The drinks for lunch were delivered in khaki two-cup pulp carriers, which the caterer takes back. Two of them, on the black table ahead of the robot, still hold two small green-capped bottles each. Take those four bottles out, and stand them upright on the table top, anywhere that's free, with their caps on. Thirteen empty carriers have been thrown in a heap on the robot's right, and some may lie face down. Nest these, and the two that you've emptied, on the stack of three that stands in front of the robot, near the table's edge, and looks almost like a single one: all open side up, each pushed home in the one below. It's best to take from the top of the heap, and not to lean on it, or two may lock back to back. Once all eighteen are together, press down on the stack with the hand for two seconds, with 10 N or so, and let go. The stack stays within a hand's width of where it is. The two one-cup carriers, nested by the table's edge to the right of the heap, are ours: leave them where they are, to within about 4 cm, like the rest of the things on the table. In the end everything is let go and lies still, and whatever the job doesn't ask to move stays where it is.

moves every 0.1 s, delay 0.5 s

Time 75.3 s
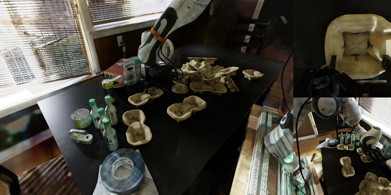C536 R500627440502600498418501442077e560488373

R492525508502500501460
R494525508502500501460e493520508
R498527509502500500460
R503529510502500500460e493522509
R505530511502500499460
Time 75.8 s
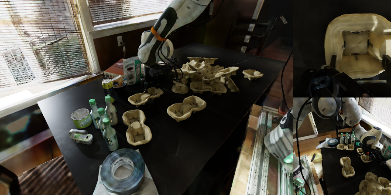C536 R500627440502600498418500442073e560488373

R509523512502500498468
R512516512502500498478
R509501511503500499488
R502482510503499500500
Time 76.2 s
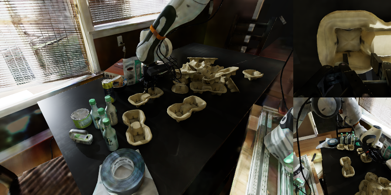C536 R496625439499600497419498442032e560488373

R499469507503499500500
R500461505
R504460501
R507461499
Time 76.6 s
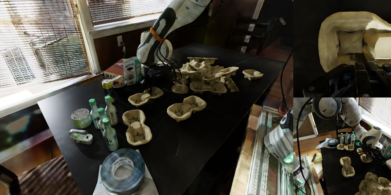C536 R499628440501600497418499443000e560488373

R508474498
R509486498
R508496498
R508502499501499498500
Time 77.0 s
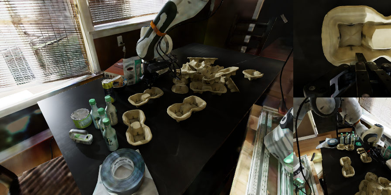C536 R497618442499600498418498443000e562485372

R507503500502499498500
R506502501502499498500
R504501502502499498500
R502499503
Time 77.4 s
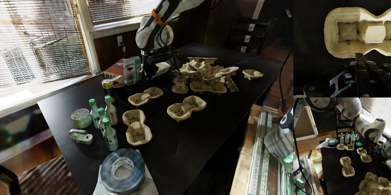C536 R497611442499600498418498443000e564480370

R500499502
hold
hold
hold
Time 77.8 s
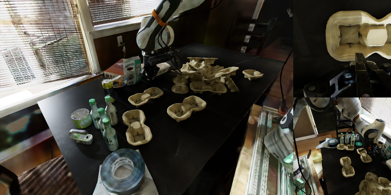C536 R499612441500600498418498443000e564480369

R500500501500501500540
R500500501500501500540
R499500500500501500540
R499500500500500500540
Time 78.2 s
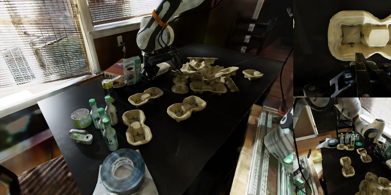C536 R499612441501600499419500442000e564480369

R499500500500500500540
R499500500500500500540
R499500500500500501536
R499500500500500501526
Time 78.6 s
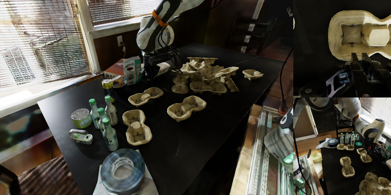C536 R499612442501600499419500442023e564480369

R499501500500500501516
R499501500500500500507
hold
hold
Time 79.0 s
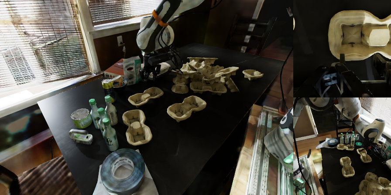C536 R499612442501600499419500442061e564480369

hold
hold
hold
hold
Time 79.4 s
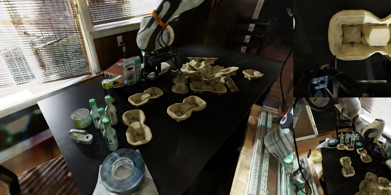C536 R499612442501600499418500442078e564480369

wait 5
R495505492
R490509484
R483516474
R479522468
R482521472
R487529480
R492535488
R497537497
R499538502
